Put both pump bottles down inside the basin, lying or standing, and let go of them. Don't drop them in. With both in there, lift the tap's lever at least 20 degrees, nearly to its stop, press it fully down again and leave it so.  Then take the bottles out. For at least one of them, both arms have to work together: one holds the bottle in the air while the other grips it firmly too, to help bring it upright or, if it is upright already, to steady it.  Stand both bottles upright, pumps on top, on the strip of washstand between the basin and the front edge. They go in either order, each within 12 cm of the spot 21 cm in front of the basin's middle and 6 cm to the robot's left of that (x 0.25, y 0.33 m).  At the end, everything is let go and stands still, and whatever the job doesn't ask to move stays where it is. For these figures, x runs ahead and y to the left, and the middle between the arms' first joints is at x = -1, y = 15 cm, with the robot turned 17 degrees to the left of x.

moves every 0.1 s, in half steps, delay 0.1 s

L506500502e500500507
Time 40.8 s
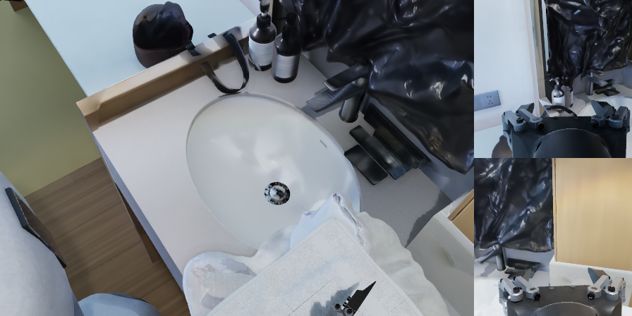C558 R553639283562531573576502435090e452643163 L421633424595525518519498402090e307650341

L519500508498504499500e500498524
L542502513495510497500e504494551
L560506521491512496500e507490575
L581510523489514498500e514484594
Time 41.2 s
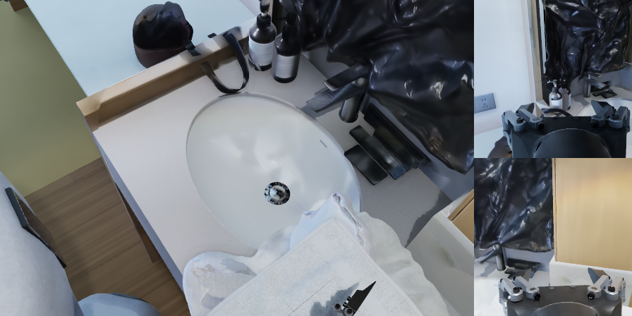C558 R553639283562531573576502435090e452643163 L429634427596524512513495401090e308649351

L599516525488516499500e523478609
L614524524487518501500e534470622
L625536522487516505500e547460628
L631546516488516511500e559450631
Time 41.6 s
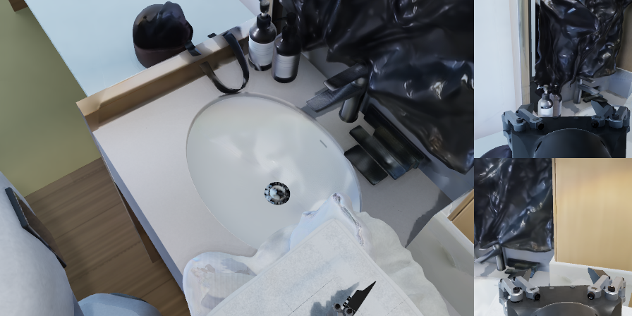C558 R553639283562531573576502435090e452643163 L453638431597526498502487401090e315642374

L636556509491516518500e573440628
L633566510494512523500e586430623
L625572507497510527500e595422610
L613576508500508529500e601416594
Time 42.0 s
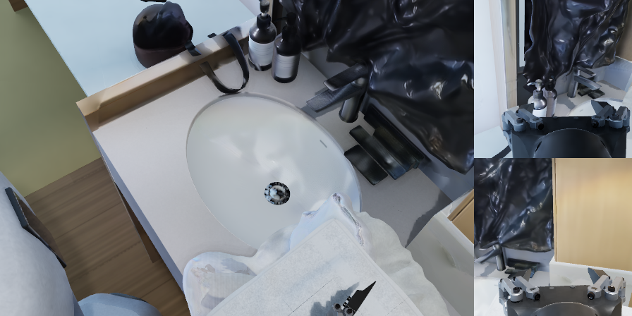C558 R553639283562531573576502435090e452643163 L481651433591540488495482402090e332628399

L599578514507504529500e605414577
L584576518512502529500e604418560
L568568524514500529500e600416545
L554554534517498526500e593422531
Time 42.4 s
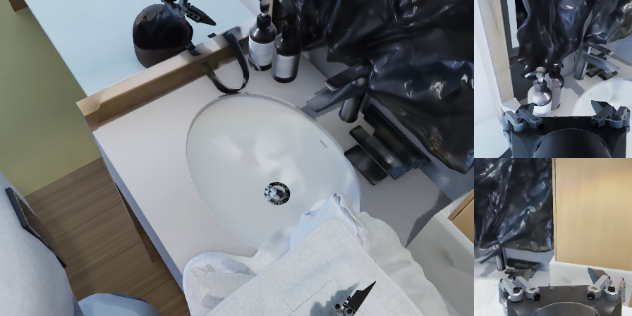C558 R553639283562531573576502435090e452643163 L499666436580558490496489401090e352612413

L541544532516496523500e581434519
L529532532515496517500e565446510
L519522525511498512500e547460505
L509512518507498507500e528478502
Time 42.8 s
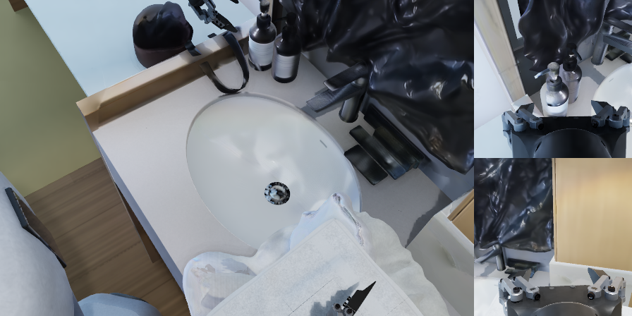C558 R553639283562531573576502435090e452643163 L506673441572569498498498400090e366600416

L503504509e510492499
hold
hold
hold
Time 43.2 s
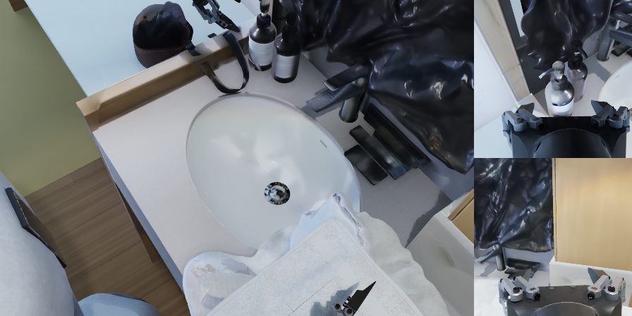C558 R553639283562531573576502435090e452643163 L507673442572570499499500400090e369598416

hold
L507508500
L516518501
L514518500
L513518502
L519518501e529482500
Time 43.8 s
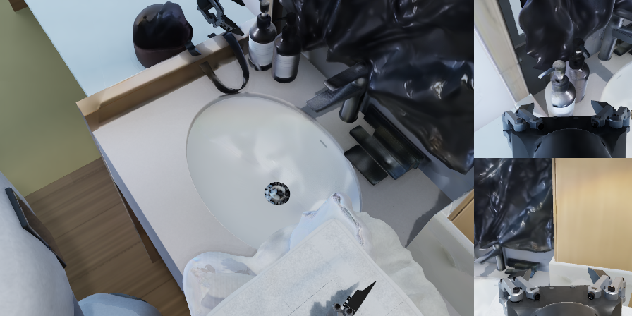C558 R553639283562531573576502435090e452643163 L510676443572570499499500400090e373597417

L519522501e533480501
L515524503
L515524503
L517524500
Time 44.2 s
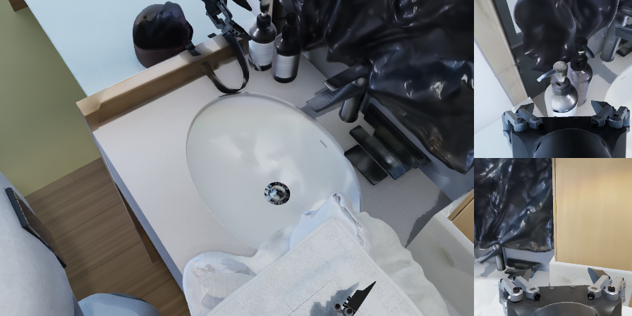C558 R553639283562531573576502435090e452643163 L514681443572570499499500400090e378595417

L514514500
L513514502
L518518502
L520522499
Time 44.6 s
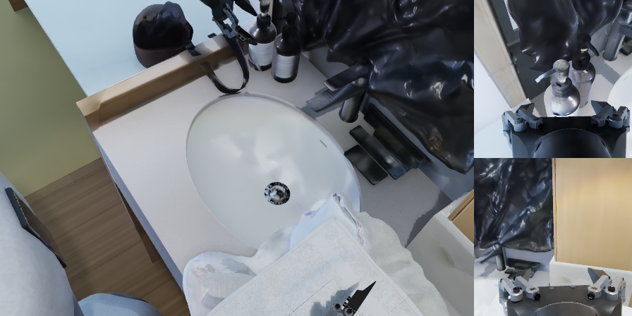C558 R553639283562531573576502435090e452643163 L517684443572570499499500400090e383596418

L520522499
L517518500
L514516500
L513514502
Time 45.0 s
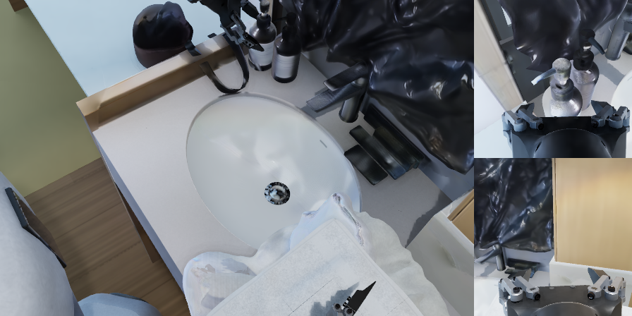C558 R553639283562531573576502435090e452643163 L520688443572570499499500400090e387597418

L510510499500500500460
L507506500500500500460
L504502498500500500460
L501500498500500500460
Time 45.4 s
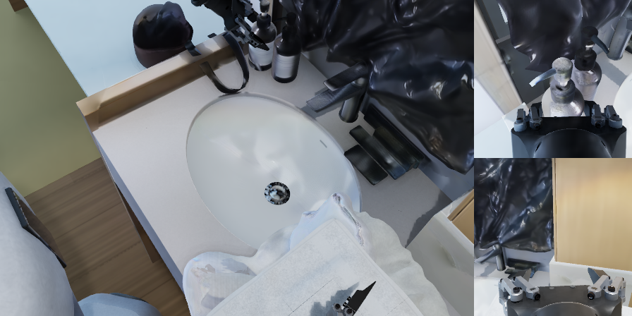C558 R553639283562531573576502435090e452643163 L522690443572570499499500400060e389597419

L500500500500500500460
L500500500498500499460
L501490498
L501480498e498486496
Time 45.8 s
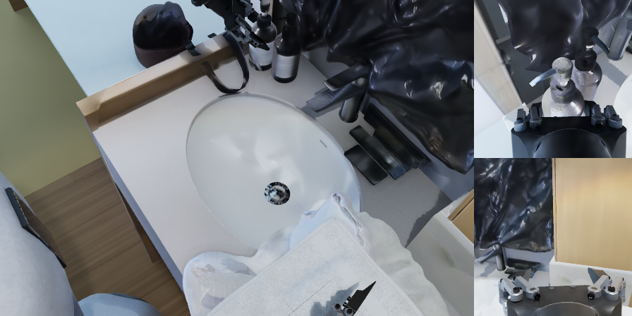C558 R553639283562531573576502435090e452643163 L522690443571570499499500400060e389597418

L501470498e496482495
L503464499
L504464498
L503464499
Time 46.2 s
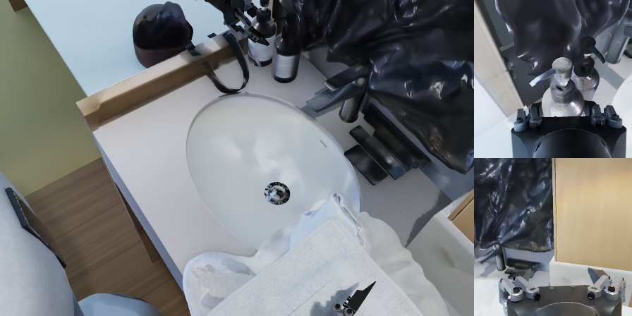C558 R553639283562531573576502435090e452643163 L522684443571570499499499400060e388594418

L503468499
L501468496
L498468492
L496464492501502498490
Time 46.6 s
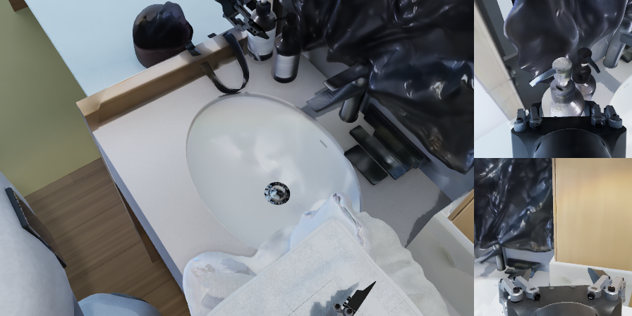C558 R553639283562531573576502435090e452643163 L521679442571570499499499400060e386592417

L496464492
L496468492e491478492
L491474489500504500490e489478491
L487476484
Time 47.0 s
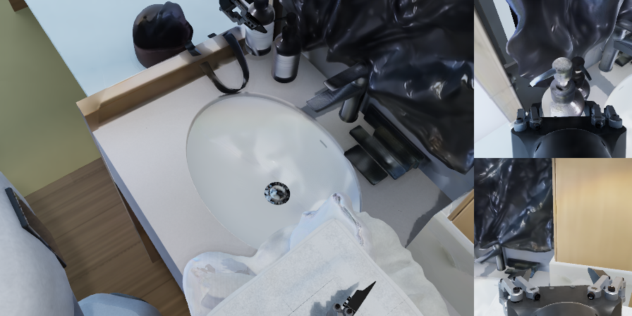C558 R553639283562531573576502435090e452643163 L519674440571570498498499400060e383590416

L486476486501504498490
L484478484499506497490
L484478484
L487482487e487480491
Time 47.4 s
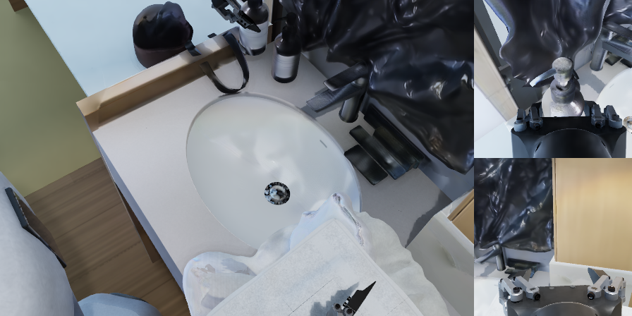C558 R553639283562531573576502435090e452643163 L515671437571570496495499400060e380588415

L493484488501502498490e495476489
L496488492
L496490495501502498490
L496490495
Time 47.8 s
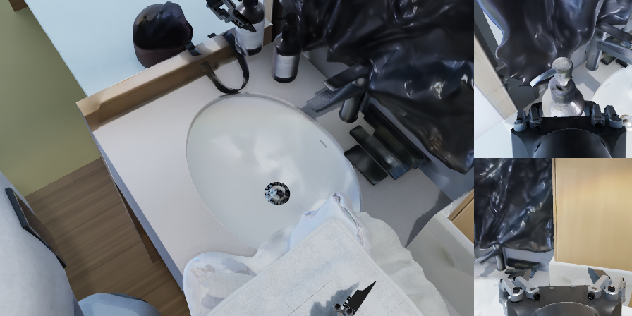C558 R553639283562531573576502435090e452643163 L514669435571570495494500400060e378585414

L496490495500502500490
L496490495e500484493
L496490495e500482493
L498490496
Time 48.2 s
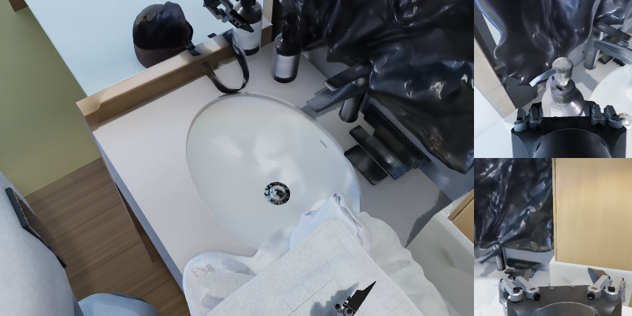C558 R553639283562531573576502435090e452643163 L512668434571571495493499400060e377584413

L501492498
L503494499
L504494498
L504494498
L503494499
L503496499
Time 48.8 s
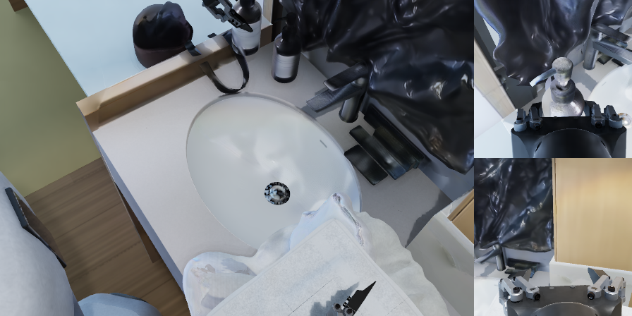C558 R553639283562531573576502435090e452643163 L512668434571570495493499400060e377583413

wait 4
L502504489500502500490
L503506478
L501508474500504500490
L502508472
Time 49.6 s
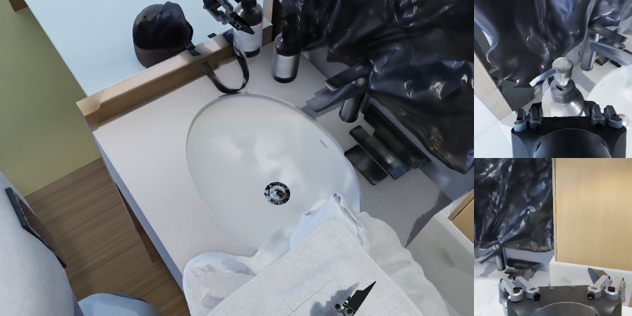C558 R553639283562531573576502435090e452643163 L513668431571570494491500400060e377583412

L503508473
L504510469500502500490e506488494
L502510468e508486496
L500512471500504500490
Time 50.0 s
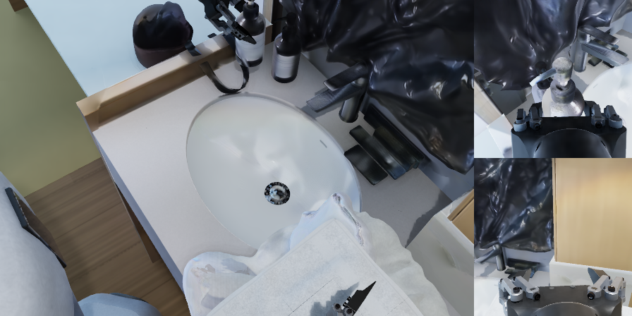C558 R553639283562531573576502435090e452643163 L514669425571570493491500400060e378582412

L500512471
L500512471
L501512469499504502490
L502510468
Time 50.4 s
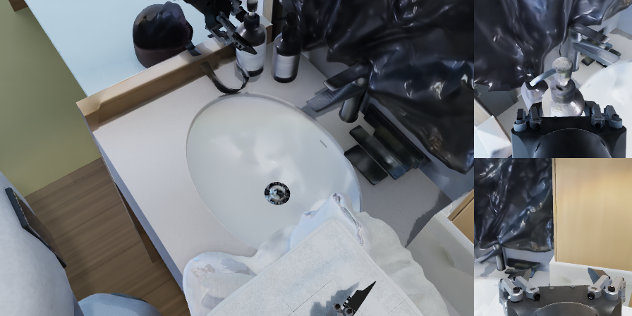C558 R553639283562531573576502435090e452643163 L515671420571570491488500401060e378582412

L503510471
L502510468
L502510468500504500490
L503512466
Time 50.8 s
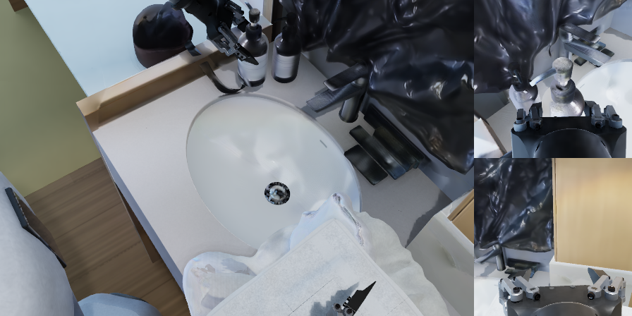C558 R553639283562531573576502435090e452643163 L516673414571569490487499401060e379581412

L503512471
L501510469500504500490
L501510469
L502510472
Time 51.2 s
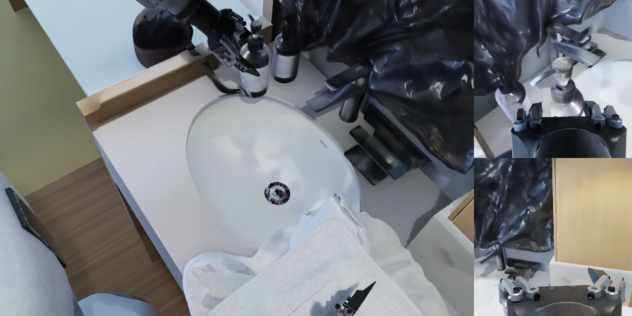C558 R553639283562531573576502435090e452643163 L516674408571569490485500401060e381581412

L501510469499504502490
L502510468
L504510469
L502512468
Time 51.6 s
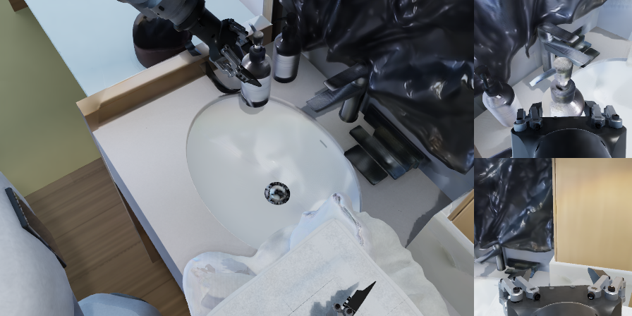C558 R553639283562531573576502435090e452643163 L517676403571570488484500401060e383581412

L502512468500504500490
L500510471
L502510475
L505512472500504500490
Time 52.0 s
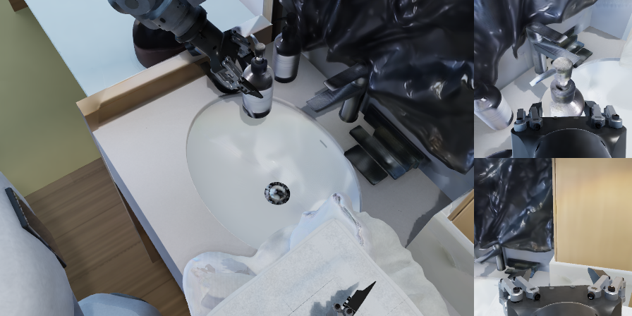C558 R553639283562531573576502435090e452643163 L518677398571569487483500401060e385581412

L504516469
L503516471
L503514471499504502490
L503514471
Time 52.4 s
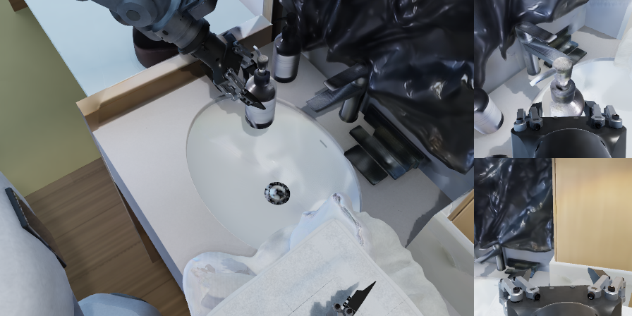C558 R553639283562531573576502435090e452643163 L519680392570569485480499402060e388581412

L505514472500504500490
L501512477
L503516481
L508520481500504500490
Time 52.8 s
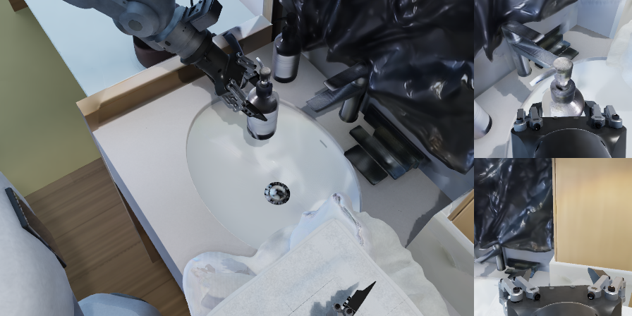C558 R553639283562531573576502435090e452643163 L520682388571569485479500402060e391581412

L508524477
L508524481500504500490
L508522481500504500490
L508522484500504500490
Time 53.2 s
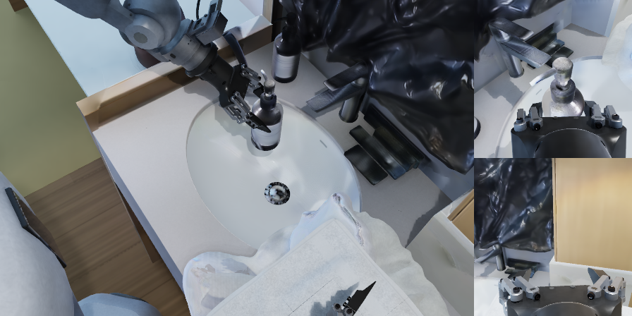C558 R553639283562531573576502435090e452643163 L522686383570569482476499403060e396582412

L509522482500504500490
L506518487
L506518487500504500490
L509522487498506499490
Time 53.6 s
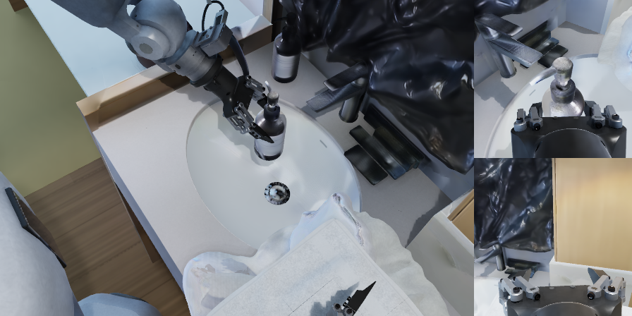C558 R553639283562531573576502435090e452643163 L524690380570569480473499404060e400584413

L510526485
L510526485500504500490
L511524483
L510524485500504500490
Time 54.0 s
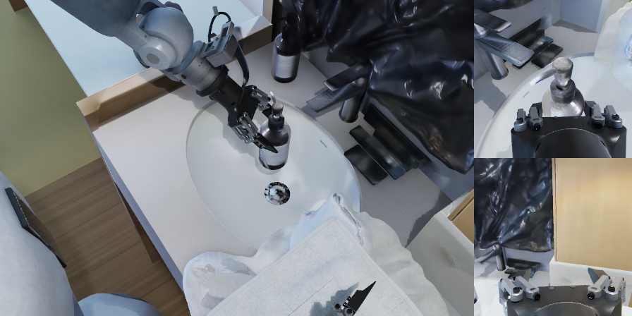C558 R553639283562531573576502435090e452643163 L526695376570568477471498404060e405586413

L508524484500506500490
L506522487
L508522488498504499490
L508524488
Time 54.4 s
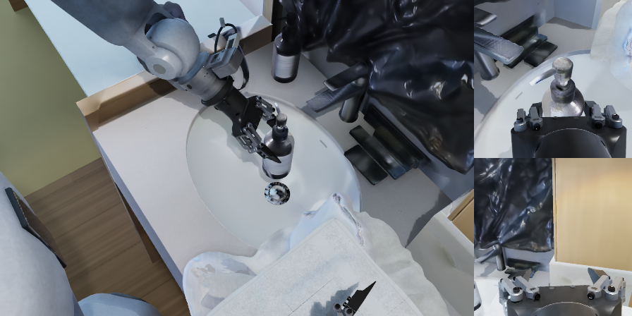C558 R553639283562531573576502435090e452643163 L528699373569568475467498405060e410588413

L507528490
L506528487498504499490
L507528490
L506530492498502499490
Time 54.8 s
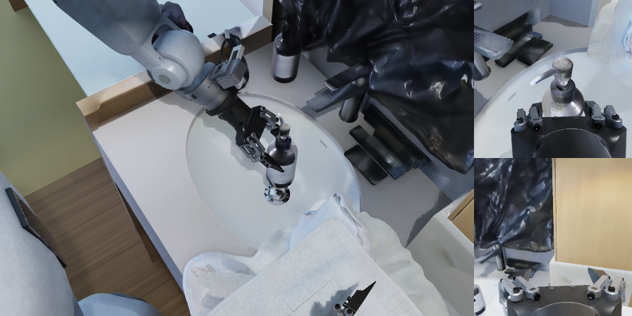C558 R553639283562531573576502435090e452643163 L530704371569567473466497406060e413592413

L508526488
L504528493498502499490
L503530495497502498490
L501534498497500498490
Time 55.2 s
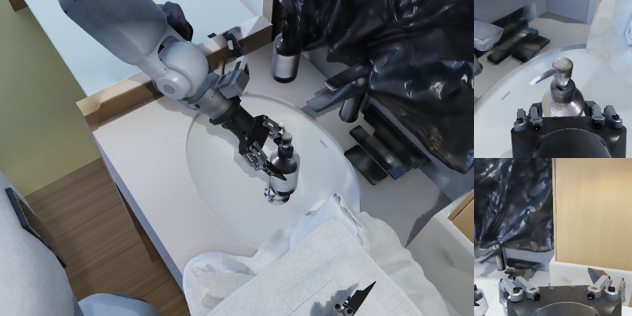C558 R553639283562531573576502435090e452643163 L532709370570565471465496406060e417596413

L501532496497500498490
L499528497497502498490
L501524498
L501522498498500499490
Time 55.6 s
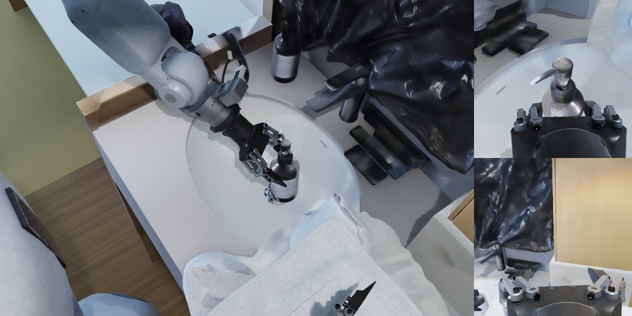C558 R553639283562531573576502435090e452643163 L532714369571563469464494407060e419600414

L499518497
L498516499
L501516498498500499490
L501516498
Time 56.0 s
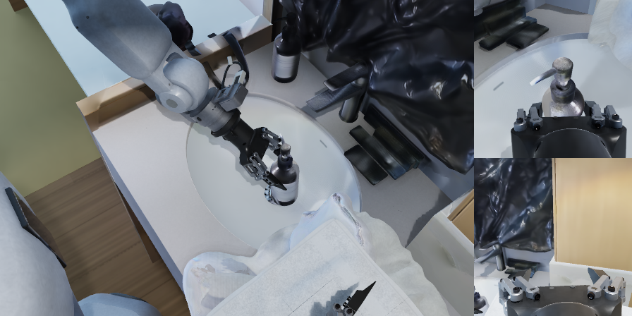C558 R553639283562531573576502435090e452643163 L533717369572562468465493407060e420603414

L498516499
L499512497
L499512497498502499490
L499512497
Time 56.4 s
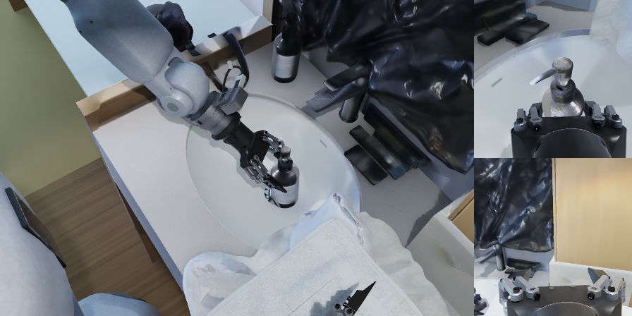C558 R553639283562531573576502435090e452643163 L533720368572561468464493407060e421605414

L497512501
L498510499
L498512499
L499512497498500499490
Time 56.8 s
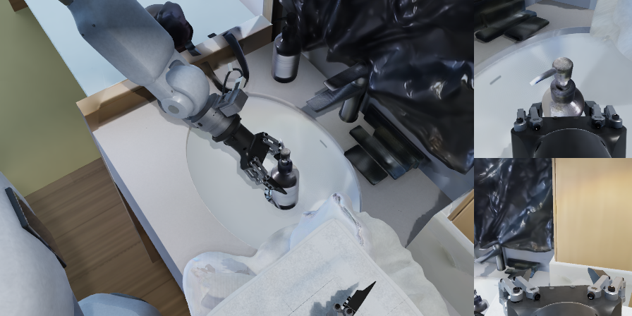C558 R553639283562531573576502435090e452643163 L533722368572561467464493407060e422606414

L498510499
L498510499
L498510499
L498512496
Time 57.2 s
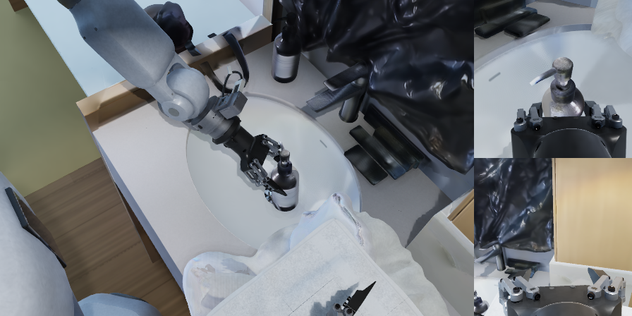C558 R553639283562531573576502435090e452643163 L533724368573560467465492407060e422608414

L497510498
L498506499
hold
hold
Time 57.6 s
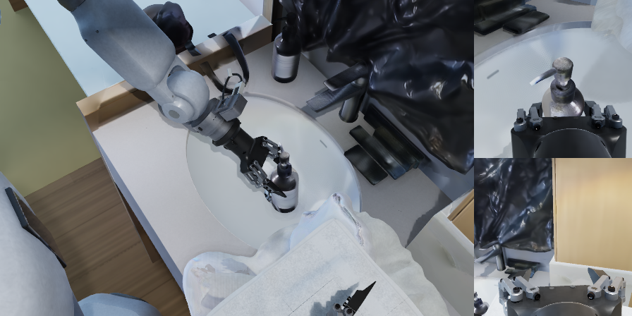C558 R553639283562531573576502435090e452643163 L533725368573560467464492407060e423609414

hold
L498502499500502500531
L498502499500502500531
L497502501499500502526
L496504499499500502509
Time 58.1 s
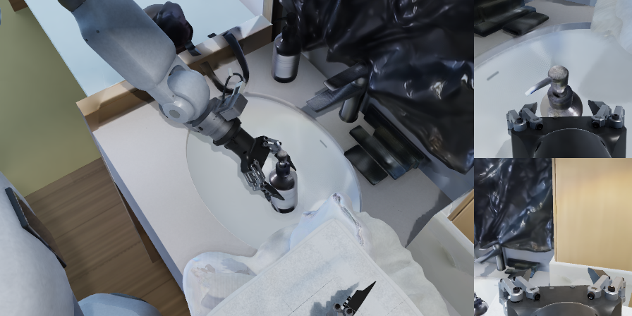C558 R553639283562531573576502435090e452643163 L533724368572560466464492407089e423609414

hold
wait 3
L489494505
L482486509
L483486508
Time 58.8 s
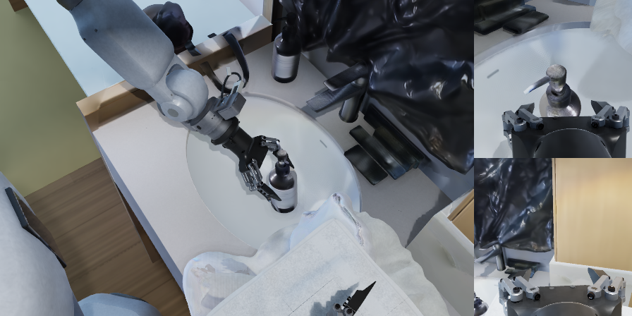C558 R553639283562531573576502435090e452643163 L531723369572560466464491407089e421608415

L484486506
L479484505
L477482509
L477482509
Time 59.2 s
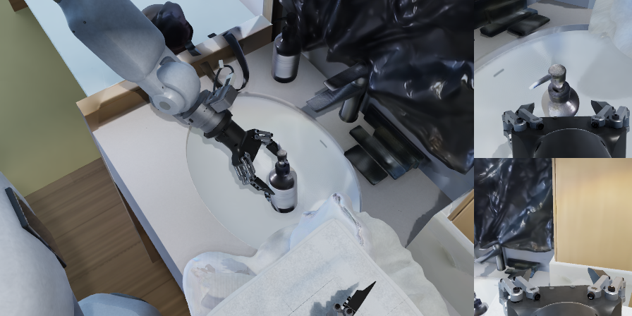C558 R553639283562531573576502435090e452643163 L528720371572560466464491407089e416605416

L479482510
L479482510
L480484508
L480484508
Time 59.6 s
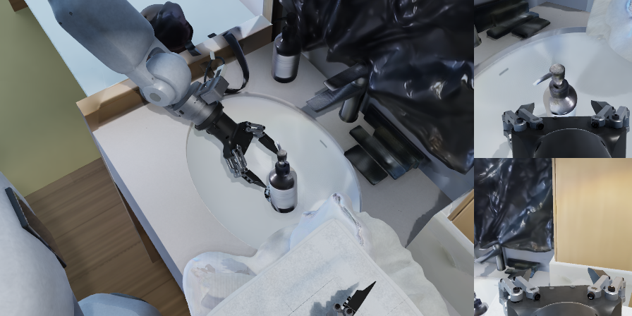C558 R553639283562531573576502435090e452643163 L523717373572560466464491407089e411602417

L482482509
L482480512502498501500
L482480512
L482480512
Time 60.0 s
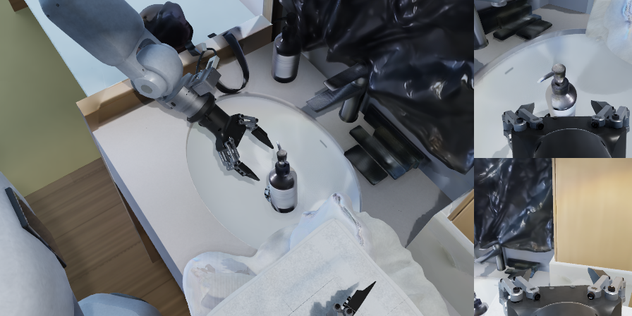C558 R553639283562531573576502435090e452643163 L520713375572561467465492407089e405599417

L481482514
L481482514500498500500
L487488508
L491486511502498501500
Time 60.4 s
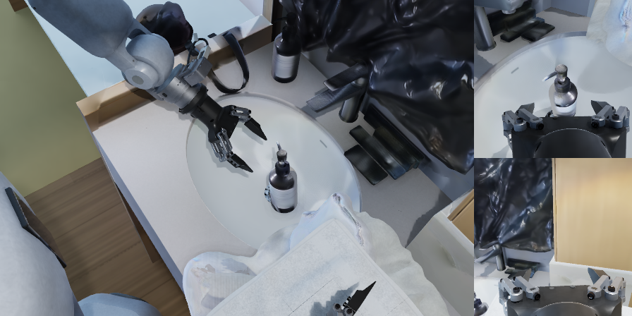C558 R553639283562531573576502435090e452643163 L517710378573561468466492406089e400597418

L493482517502496501500
L495480521502494501500
L493482522502494501500
L494480520503494499500
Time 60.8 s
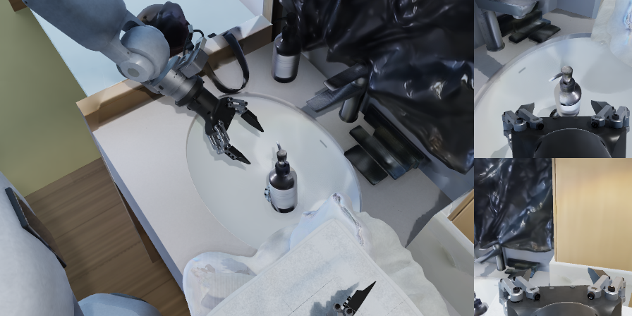C558 R553639283562531573576502435090e452643163 L515706382573562471469493405089e396595418

L493480522
L492480519500496500500
L494486516
L497486515502496501500
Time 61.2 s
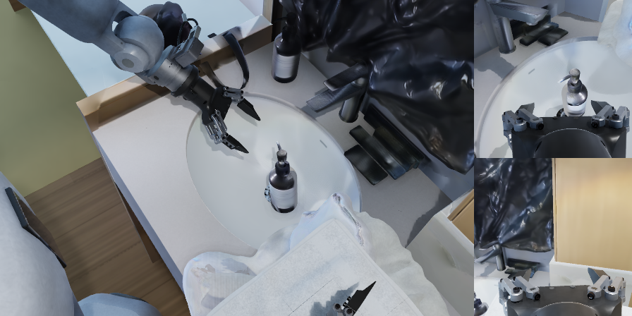C558 R553639283562531573576502435090e452643163 L514702386574562474472493404089e391593417

L497484519501494503500
L497480522502492501500
L497480522502494501500
L495480521502494501500
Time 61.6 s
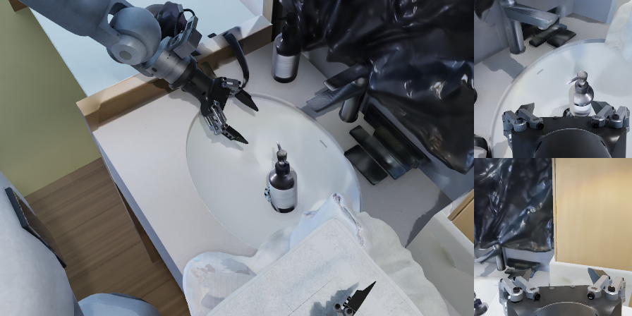C558 R553639283562531573576502435090e452643163 L513699390574563478476494403089e388592417

L498480525502494501500
L497482522502494501500
L498482521
L497484519500494500500
